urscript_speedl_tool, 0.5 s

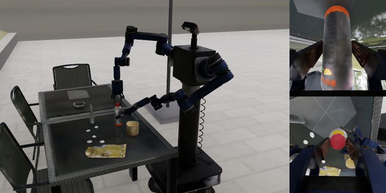R -206 743 1880, 0 100 0, 98 1 17, 38. L -203 848 1879, -80 56 23, -28 -1 -96, 57. Camera 922, 0 34 94, 100 0 0

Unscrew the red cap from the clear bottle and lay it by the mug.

speedl(in_tool([-0.001, -0.002, 0.000, 0.01, 0.00, -0.82]), a=5) # right
rq_move(255) # right
speedl(in_tool([0.000, -0.002, 0.000, 0.00, 0.00, 0.00]), a=5) # left
rq_move(199) # left
